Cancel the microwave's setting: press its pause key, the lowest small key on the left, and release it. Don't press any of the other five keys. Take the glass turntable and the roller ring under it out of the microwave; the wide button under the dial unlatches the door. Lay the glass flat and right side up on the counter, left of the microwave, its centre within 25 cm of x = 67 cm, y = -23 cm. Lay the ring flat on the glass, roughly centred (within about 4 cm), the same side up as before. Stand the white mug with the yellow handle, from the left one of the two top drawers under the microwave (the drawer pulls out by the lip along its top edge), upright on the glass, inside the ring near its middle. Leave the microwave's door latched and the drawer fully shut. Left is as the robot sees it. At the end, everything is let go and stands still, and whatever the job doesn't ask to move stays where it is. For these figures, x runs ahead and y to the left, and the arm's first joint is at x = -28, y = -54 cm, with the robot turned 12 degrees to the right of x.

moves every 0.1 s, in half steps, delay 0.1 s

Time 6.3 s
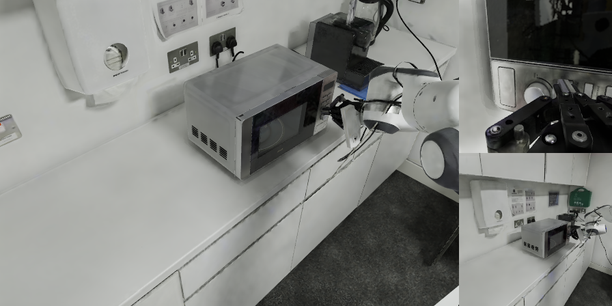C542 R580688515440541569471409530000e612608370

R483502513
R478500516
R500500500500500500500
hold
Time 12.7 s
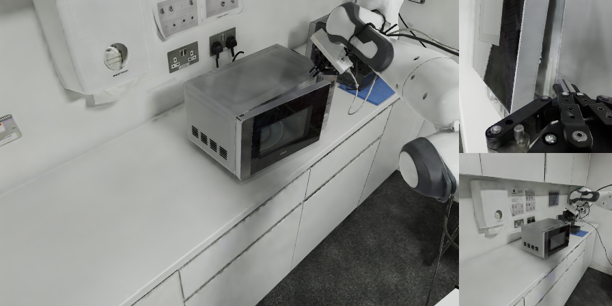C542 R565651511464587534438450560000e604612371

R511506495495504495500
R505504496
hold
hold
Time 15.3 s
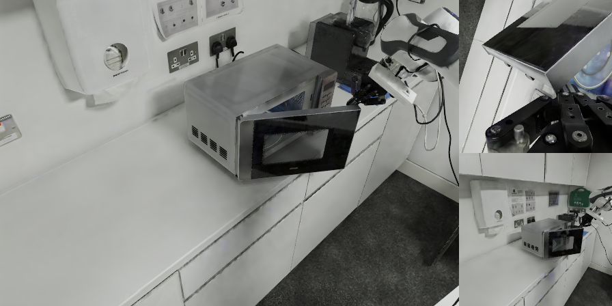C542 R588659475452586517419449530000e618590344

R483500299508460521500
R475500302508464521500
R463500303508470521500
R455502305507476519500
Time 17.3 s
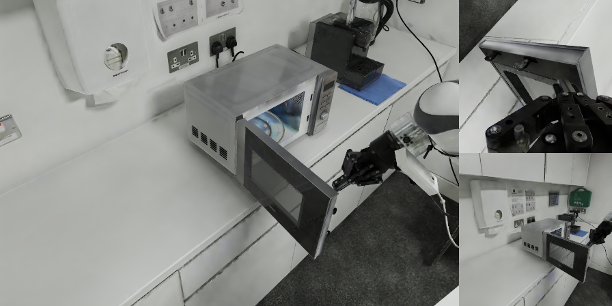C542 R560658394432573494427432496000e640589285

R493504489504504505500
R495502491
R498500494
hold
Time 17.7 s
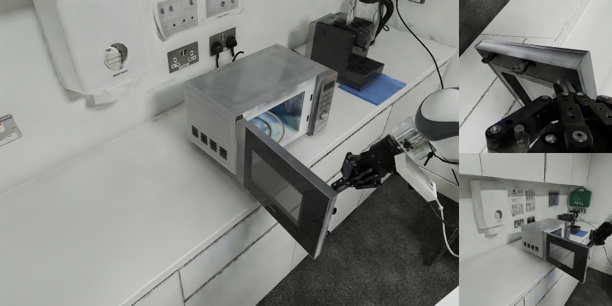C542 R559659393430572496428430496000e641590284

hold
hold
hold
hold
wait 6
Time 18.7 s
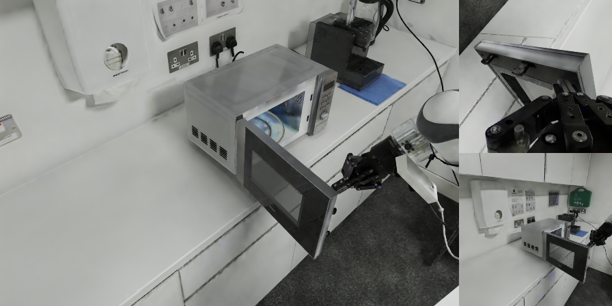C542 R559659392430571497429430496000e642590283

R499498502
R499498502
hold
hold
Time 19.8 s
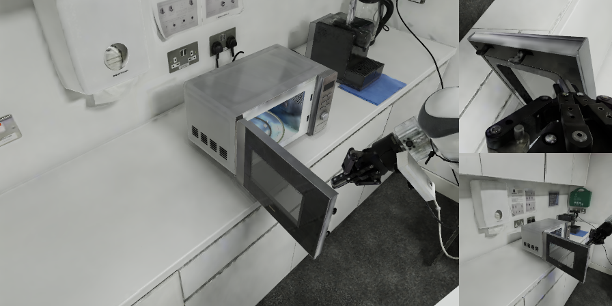C542 R560658398425566502434425500000e641589286

R546544631502534531528
R527552631500532525528
R499562635501530518525
R482572640501528512516
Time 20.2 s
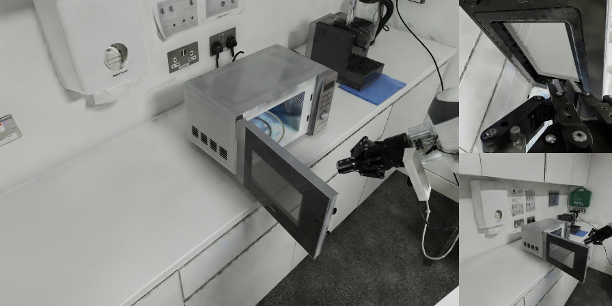C542 R567663417416552517449415509015e639586297

R471580645500528508508
R468588648500528506500
R466590650502528506500
R467590652502528506500
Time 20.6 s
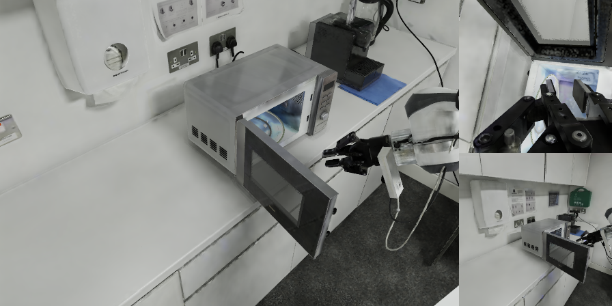C542 R563673436416546530457411516028e630583316

R469590653503528503500
R470590655503528503500
R470588655503528503500
R467588654501528504500
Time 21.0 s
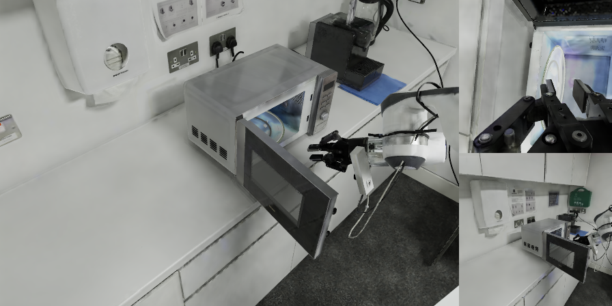C542 R558685456420541543464409521028e616587336

R452586644506526509500
R437584635511526511500
R432570610513520509500
R435554588512514507500
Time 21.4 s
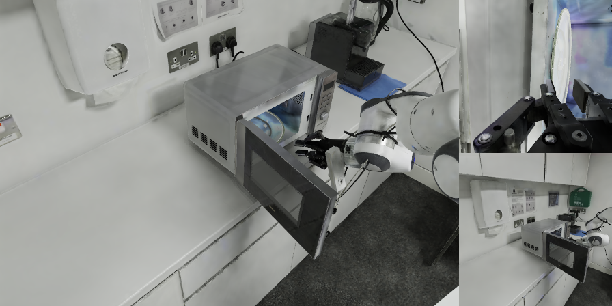C542 R551697476425536555473407523028e604597352

R447530566509508504500
R460512552507504502500
R478498535
R492492523
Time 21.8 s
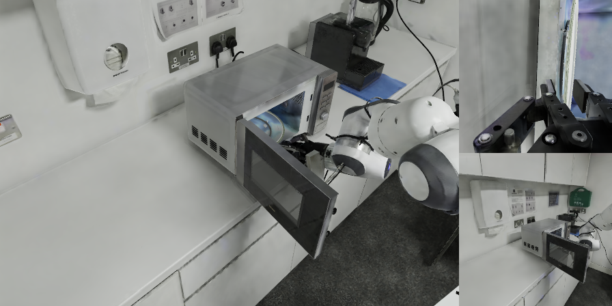C542 R542704484426532560476405520028e597605360

R501492512
R504492507
R505492505
R505494505
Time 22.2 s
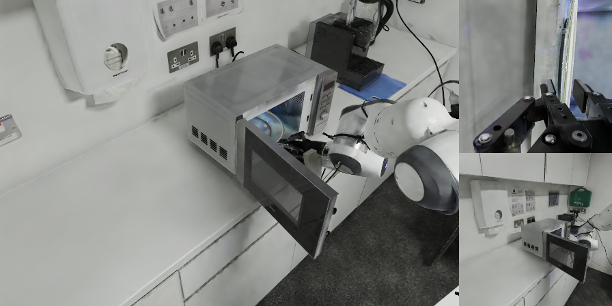C542 R541704486426531560476405520028e596606361

R505494503
R505496503
R504496501
R504496499
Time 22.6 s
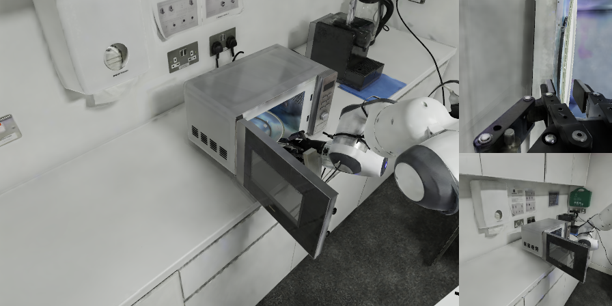C542 R541704487426531560476405520028e596606361

R504496499
R502496499
R501496498
R501496498
R501498498
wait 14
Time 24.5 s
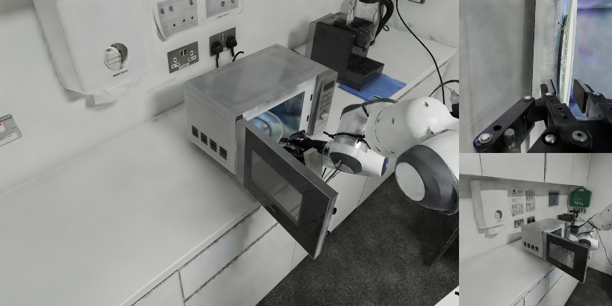C542 R542703487427531561476405520028e596606361

R492498502
R488498508
R486498508
R483500513
R479500516
R480500518
R479504522
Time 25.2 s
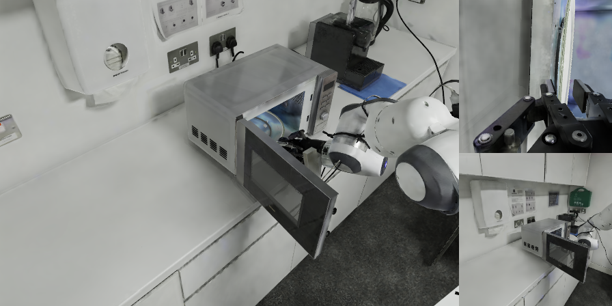C542 R541703487426531560476405519028e596606361

R478506525
R480510524
R478512527
R477516529
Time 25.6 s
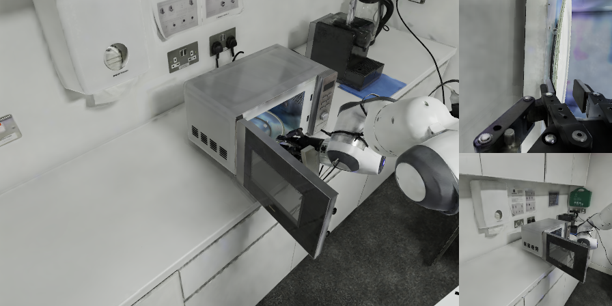C542 R539701487426530560476405519028e596606361

R479516529
R477518529
R475518530
R477518529
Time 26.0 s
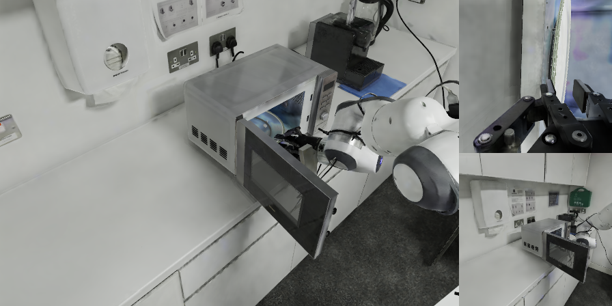C542 R538701489426530560476405519028e595607362

R475516530
R473516530
R474516528
R478514525
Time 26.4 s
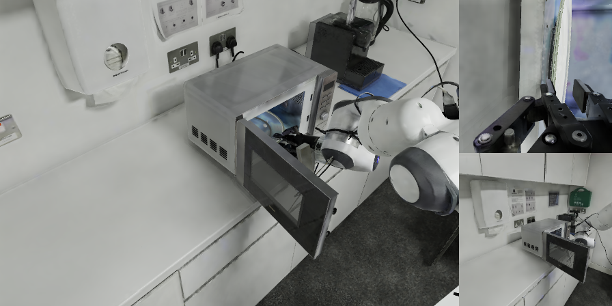C542 R536701490426530560476405519028e594608363

R481514522
R483512521
R484512519
R486510516
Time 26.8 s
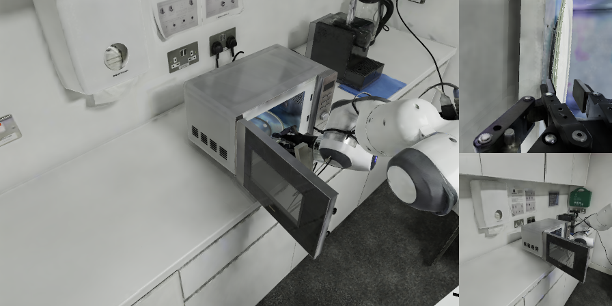C542 R535702491426531560476405519028e594609363

R500500500
R500500500
hold
hold
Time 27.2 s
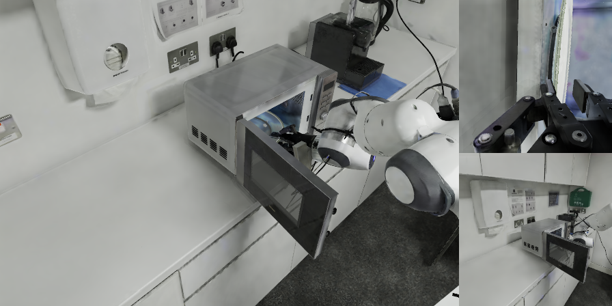C542 R535702492427531561476405520028e593610364

R502492499
R502484499
R497480503
R491476506
R487476512
R481478515
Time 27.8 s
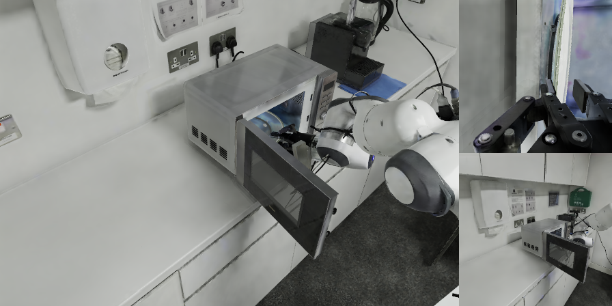C542 R534701493427532561476405521028e593610364

R479482516
R479488516
R483494513
R483496513
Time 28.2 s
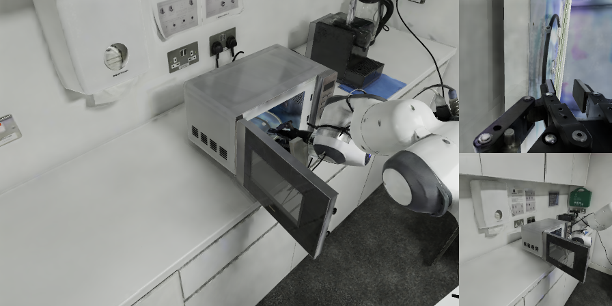C542 R532700495427531561477405520028e592611364

R481496515
R481494515
R485492512
R488490508
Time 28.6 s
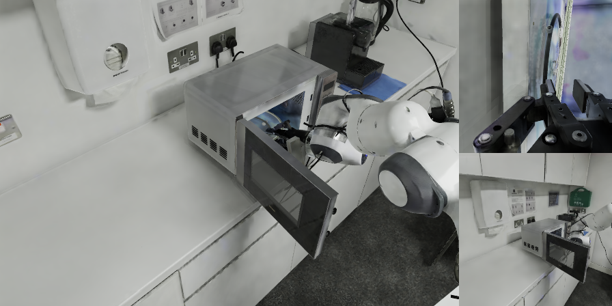C542 R530700496428531561476405521028e591612365

R491490505502496499472
R493488504502496499472
R495488504502496499475
R492484502502496501484
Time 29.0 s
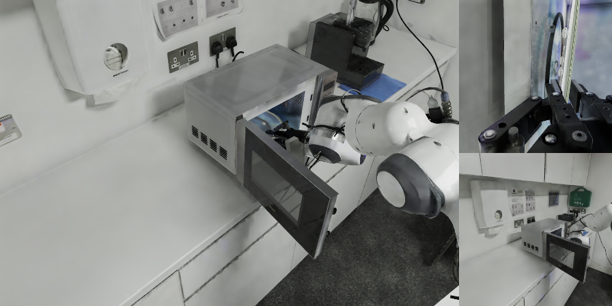C542 R530701497428532561476405521012e591613365

R492484502502496501492
R492486502502496501492
R492486502501496502492
R492486502
R492486502
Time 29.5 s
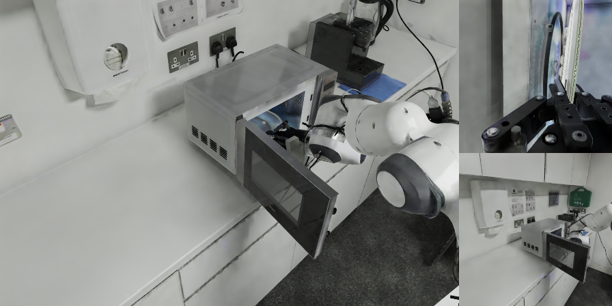C542 R530701497428532561476405521009e591613365

R492488500
R492488500
R492488500
R492488500
R492488500
R492488500
R492488500
R492488500
R492488500
R492488500
R500468494508496508492
R509450487515494517492
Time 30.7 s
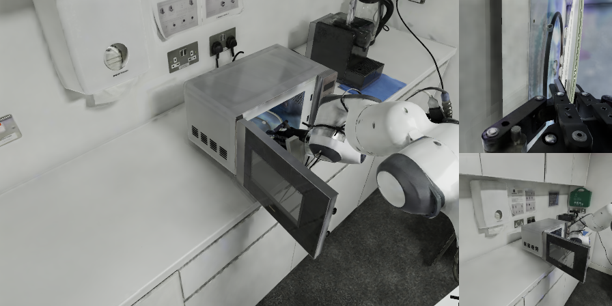C542 R530701497428532561476405521008e591613365

R519432480520492521492
R531416471524492529492
R555412450523494525492
R572408431520496521492
